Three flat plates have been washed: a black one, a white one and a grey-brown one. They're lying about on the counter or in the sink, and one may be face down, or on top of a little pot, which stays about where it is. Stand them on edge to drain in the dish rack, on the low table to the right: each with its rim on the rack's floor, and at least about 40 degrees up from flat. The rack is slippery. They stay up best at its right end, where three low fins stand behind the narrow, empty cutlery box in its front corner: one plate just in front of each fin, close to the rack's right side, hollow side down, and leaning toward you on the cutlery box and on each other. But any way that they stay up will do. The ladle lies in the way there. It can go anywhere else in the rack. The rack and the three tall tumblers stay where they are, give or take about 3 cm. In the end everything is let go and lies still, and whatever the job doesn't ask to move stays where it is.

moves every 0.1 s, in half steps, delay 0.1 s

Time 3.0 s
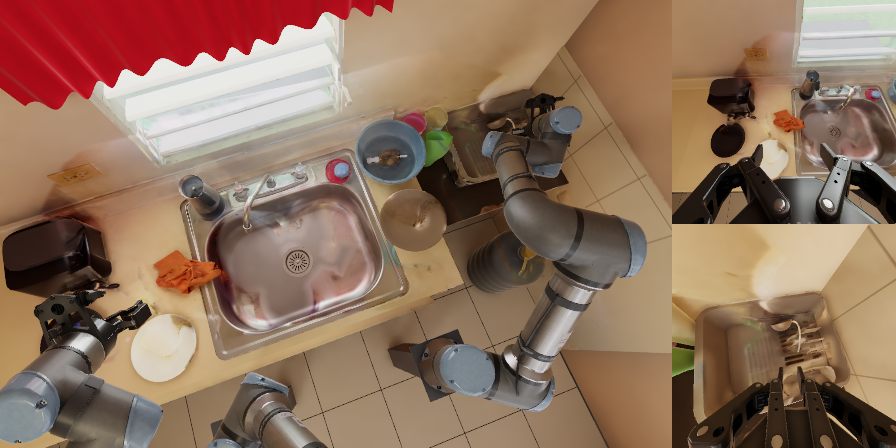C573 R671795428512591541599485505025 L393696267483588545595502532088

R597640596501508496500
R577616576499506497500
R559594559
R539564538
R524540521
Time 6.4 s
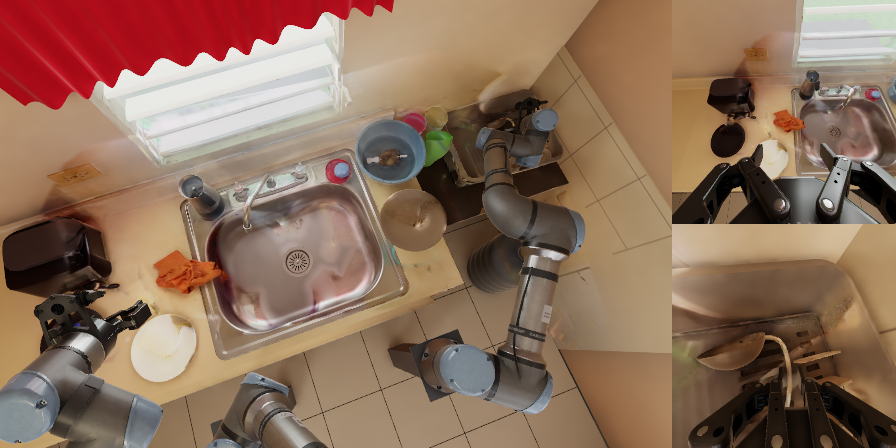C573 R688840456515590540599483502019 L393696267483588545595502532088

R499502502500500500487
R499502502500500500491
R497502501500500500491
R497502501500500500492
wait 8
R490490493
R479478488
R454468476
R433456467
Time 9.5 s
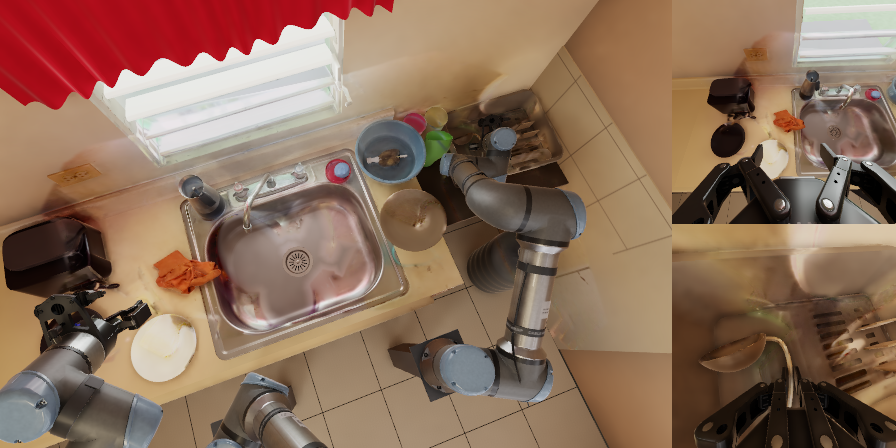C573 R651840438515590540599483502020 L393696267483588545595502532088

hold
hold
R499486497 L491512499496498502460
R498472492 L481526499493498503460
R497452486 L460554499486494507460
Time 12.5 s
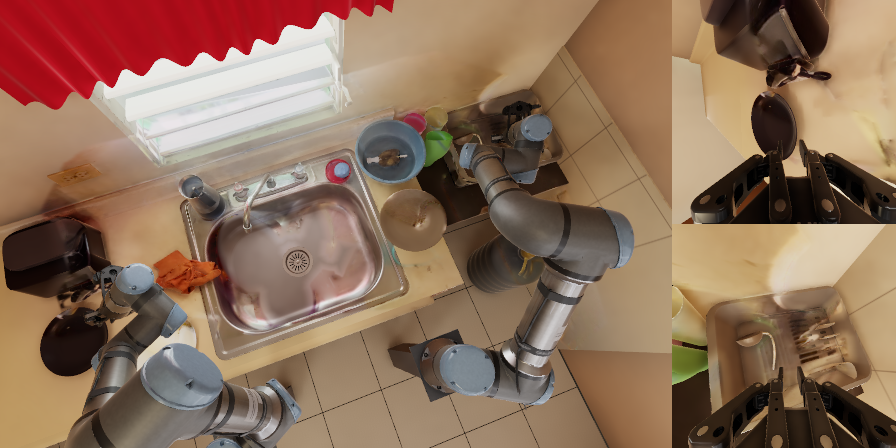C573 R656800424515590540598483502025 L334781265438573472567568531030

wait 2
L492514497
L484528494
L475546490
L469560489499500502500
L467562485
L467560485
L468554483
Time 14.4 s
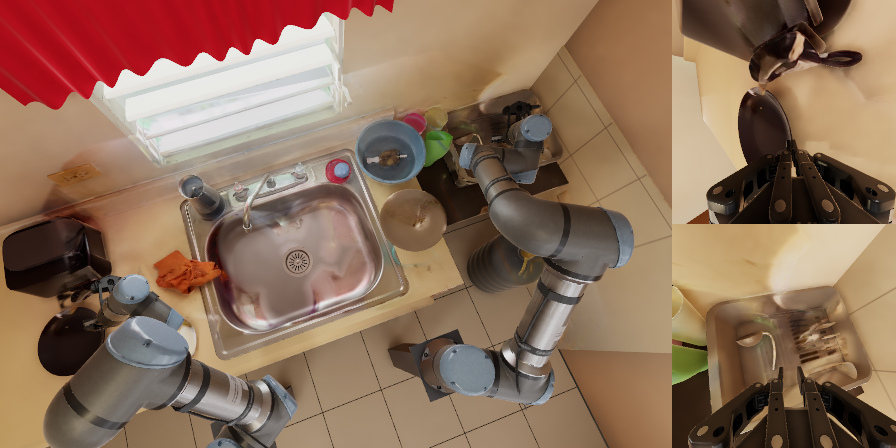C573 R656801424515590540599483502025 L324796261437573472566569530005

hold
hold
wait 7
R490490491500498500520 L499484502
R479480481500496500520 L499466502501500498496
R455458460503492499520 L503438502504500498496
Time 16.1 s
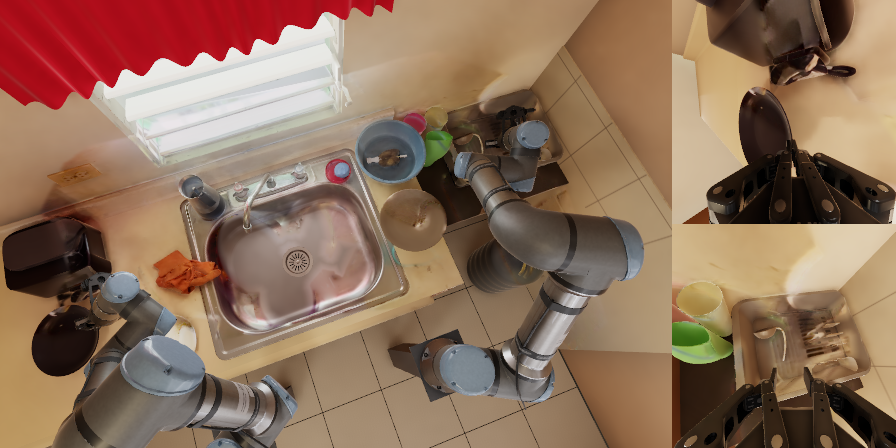C573 R645792414512590542598483508045 L327783262441576474568565534004

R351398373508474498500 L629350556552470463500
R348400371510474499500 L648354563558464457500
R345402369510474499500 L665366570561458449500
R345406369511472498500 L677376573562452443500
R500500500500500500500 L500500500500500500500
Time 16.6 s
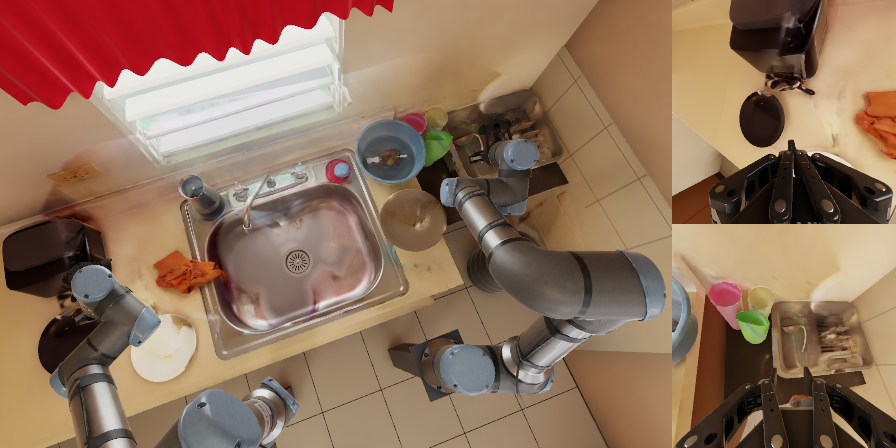C573 R622777396507588547596482520045 L346762271460591489571539559000

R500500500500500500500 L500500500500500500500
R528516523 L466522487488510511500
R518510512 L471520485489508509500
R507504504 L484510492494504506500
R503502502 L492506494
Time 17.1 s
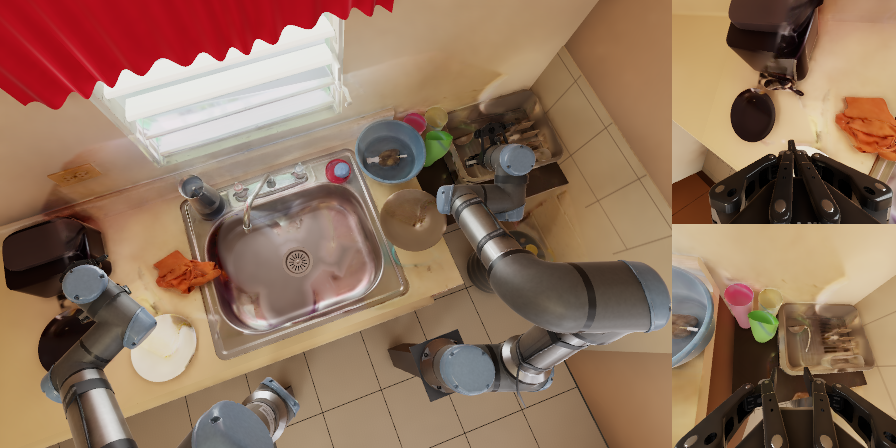C573 R619775394506588548596482521045 L349759272464593492570533563000

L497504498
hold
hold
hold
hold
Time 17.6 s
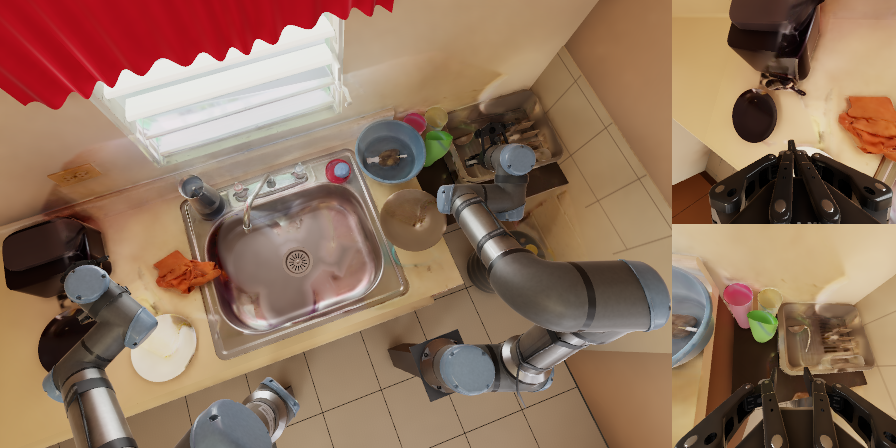C573 R620775394506588548596482521045 L348760272463592491570535562000

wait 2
L491506496495504504522
L481512492489508509522
L462522482474516521522
L446530473462524532522
L428558464450530539512
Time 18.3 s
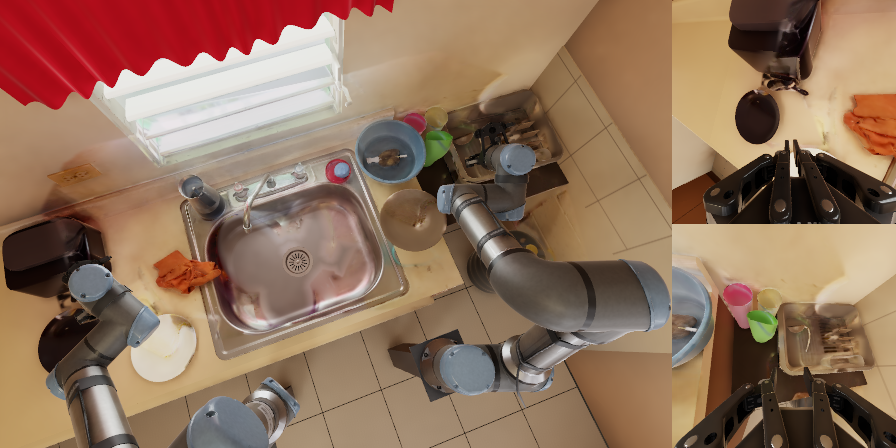C573 R620775394506588548596482521045 L346762271459590488571540558016

L415584457443534541500
L419604460449528536500
L426616462457522529500
L445602470469514520500
L461588476479510513500
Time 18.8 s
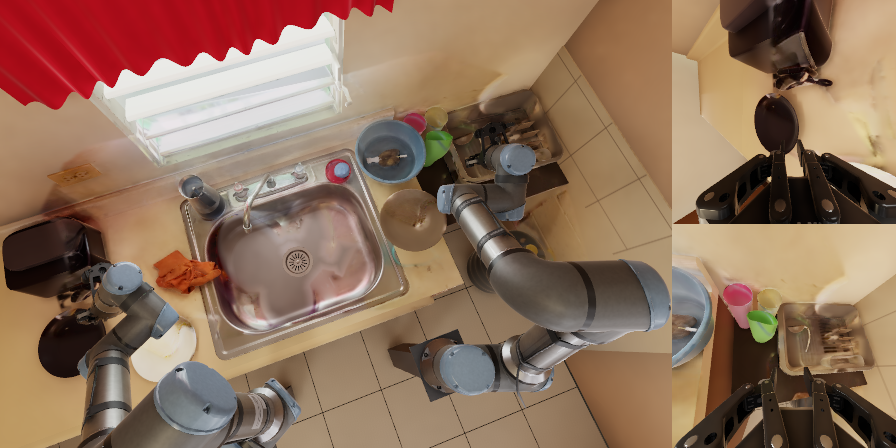C573 R620775394506588548596482521045 L335774266440576474568565534022

L475560483487506508500
L485538490492504504500
L492520494
L495510497
L497504498
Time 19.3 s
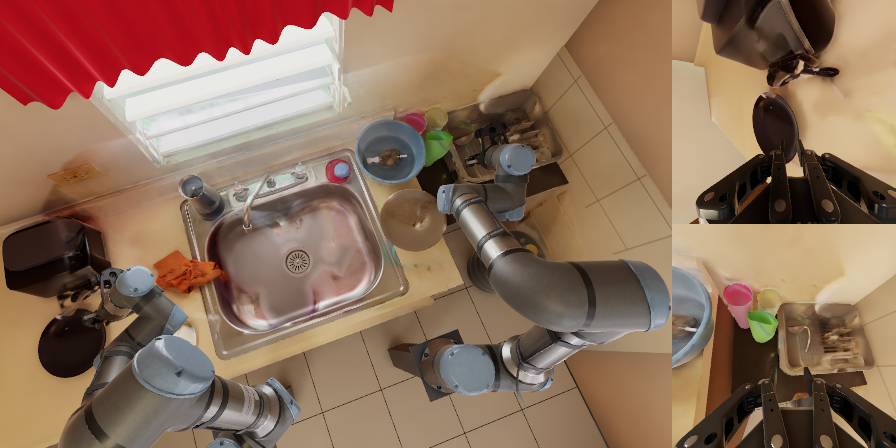C573 R620775394506588548596482521045 L331783264436571471566570527022

hold
hold
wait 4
L497512498504498498500
L493526496505496496500
L490540493507496497500
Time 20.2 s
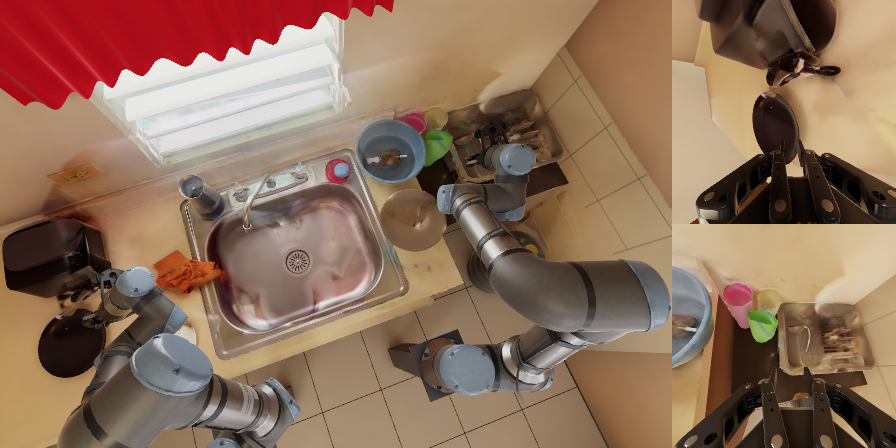C573 R620775394506588548596482521045 L330784263436571471566571527022

L484552492508496496500
L481552489505496496500
L478550490504498498500
L475546488
L472542488
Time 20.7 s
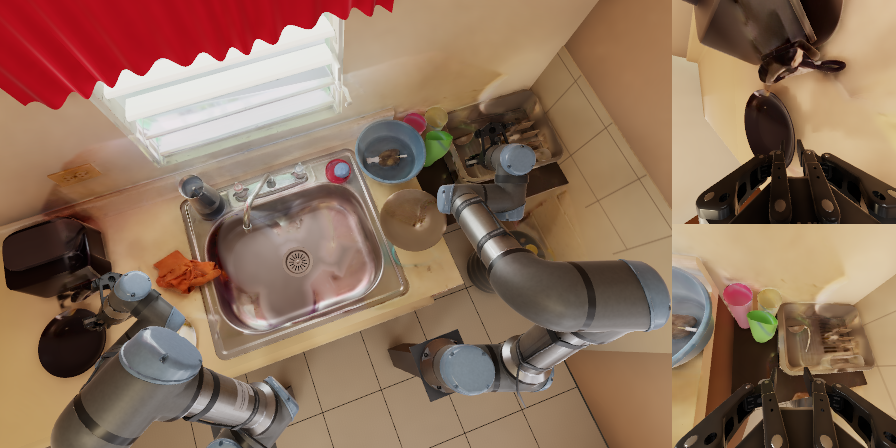C573 R620775394506588548596482521045 L328790262438573472566568530022

L472538488
L472534488
L478524493501500498478
L485516497501500498478
L491508499500500500478
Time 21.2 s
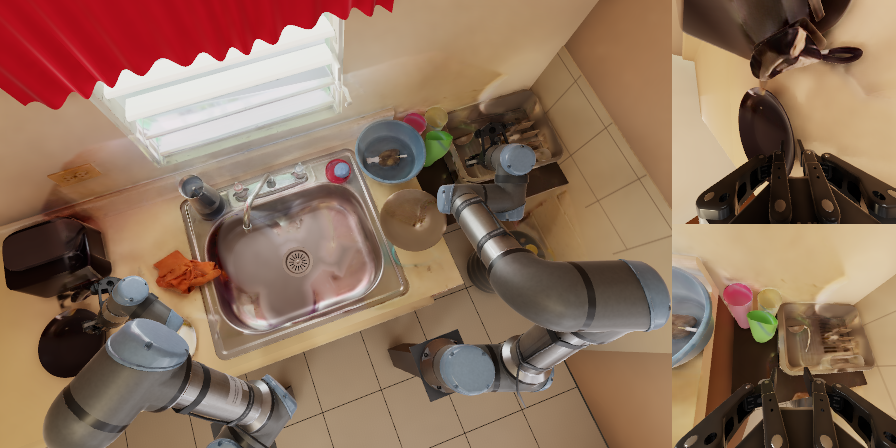C573 R620775394506588548596482521045 L324796260438573472567568530022

L494504501
L496502502502500501488
L499502502502500501495
L499500502500500500495
L499500502500500500495
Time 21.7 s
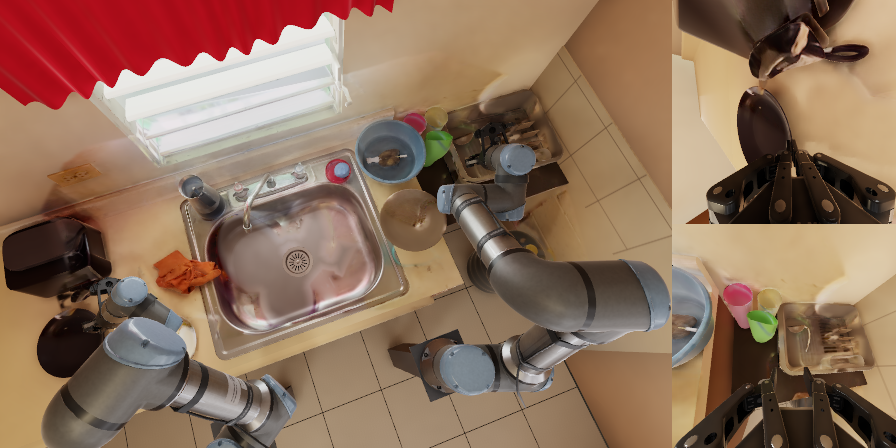C573 R620775394506588548596482521045 L323797260438573472566568531005

hold
hold
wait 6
L502486501504500493495
L502472501506500487495
L503446502512500475495
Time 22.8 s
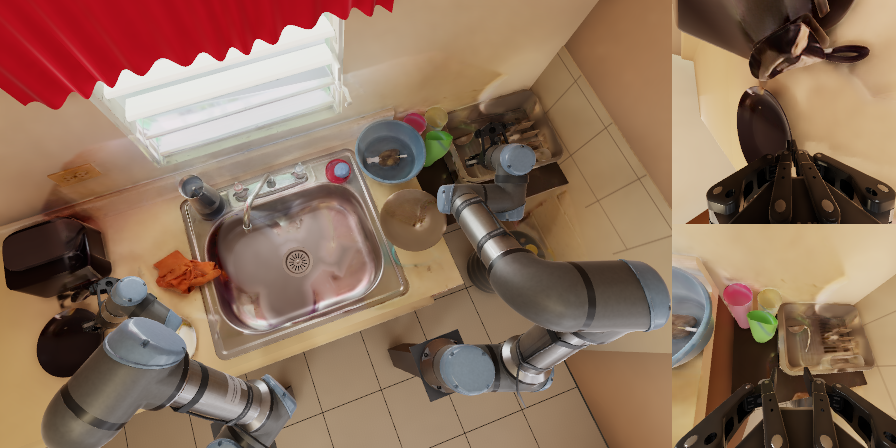C573 R620775394506588548596482521045 L323796260439574472567568531005

L503424502517500463495
R487494491500498500500 L508406503522500452495
R473490482503496499500 L514396505525500445496
R445478460503492499500 L522390507529500440496
R421468442506488499500 L528386512530500438496
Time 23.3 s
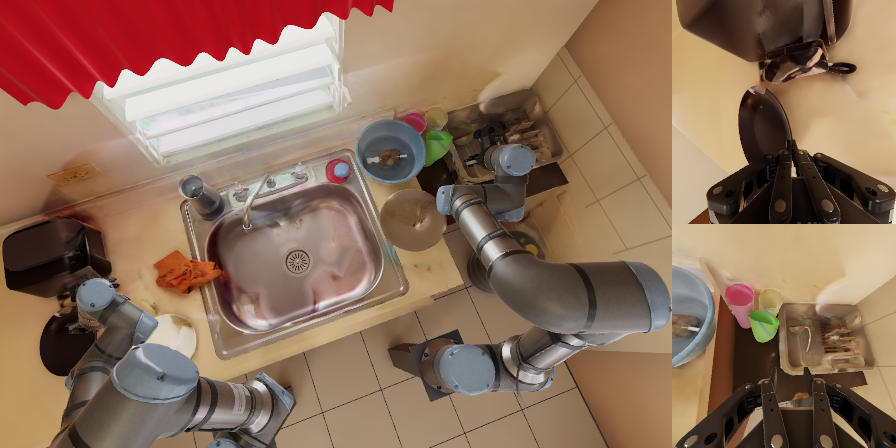C573 R618775393506588548596482522045 L324787261455587479579550536005

R389454418508482498500 L538382516531498436496
R367442401508478498500 L545380519532498435496
R350434387511476498500 L555376522532498435496
R341430378511474498500 L561374527532498435496
R337428373512474496500 L584368537532490442496
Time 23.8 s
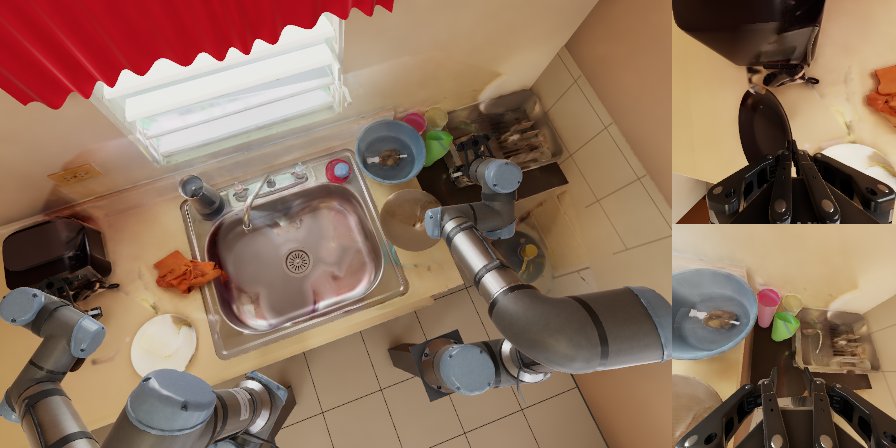C573 R601767381502586552593480530045 L330770263487599493590514541005

R336428371512474496500 L602362545529480450496
R336428368512472496500 L630368558530464455496
R336428368514472497500 L650374567528452459496
R336428368515472496500 L669390575526442457496
R336430368515472496500 L683404582524436454496
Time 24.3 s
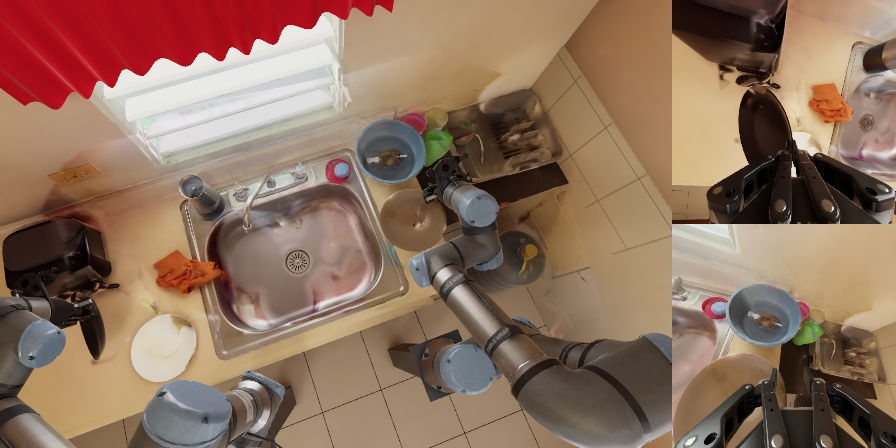C573 R576756362496582557588476541045 L347752270514599510584483552005

R336430371516474494500 L693420586522432450496
R336430371516474494500 L699434588520430446496
R335430372516474494500 L703446589517430442496
R334430371516474494500 L705454590515430438496
R333430373519472493500 L706462591511432433496
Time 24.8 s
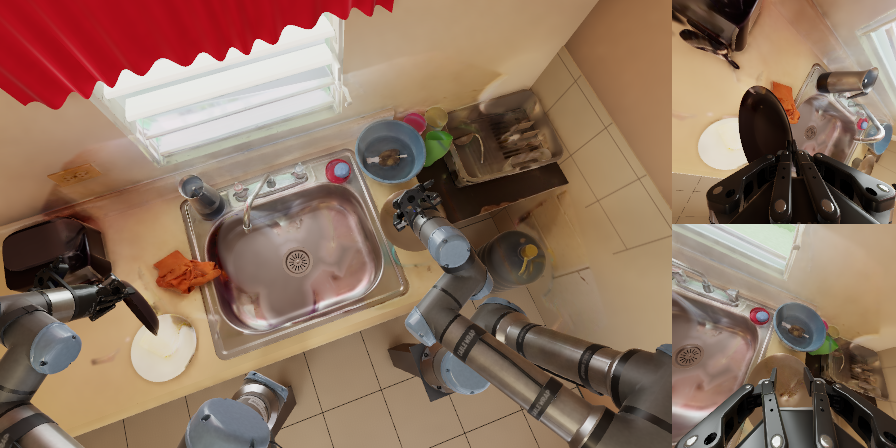C573 R551745343490577562580469551045 L375740283532590529554458573005

R331430374519472493500 L706466591511434430496
R328428377519474493500 L706472591509438426496
R325428377519474493500 L706474591505440424496
R324428379519474493500 L703474589503444425496
R321430379522474493500 L702476587501448423496
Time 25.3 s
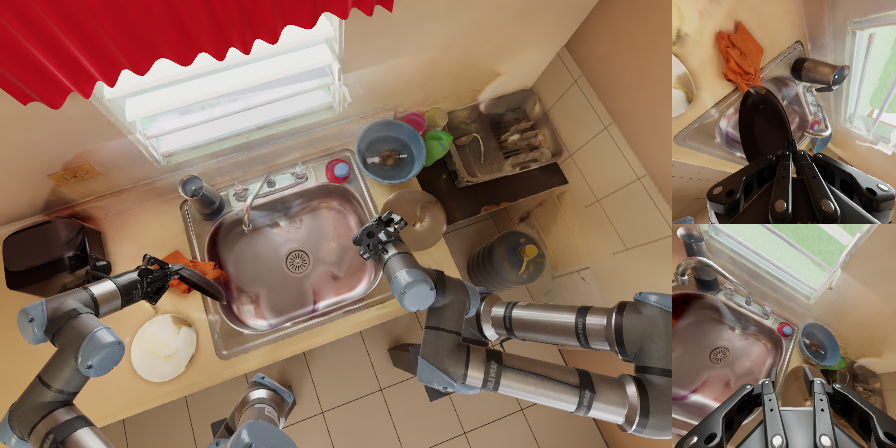C573 R525735324484572567571461559045 L407735297549573547508442581005

R317432384522474493500 L682476577499458430496
R314436387523476491500 L665476570499464437496
R309442390523476491500 L630478554497474450496
R305446395521476490500 L603480540499482463496
R315458409520478492500 L567486526500488476496
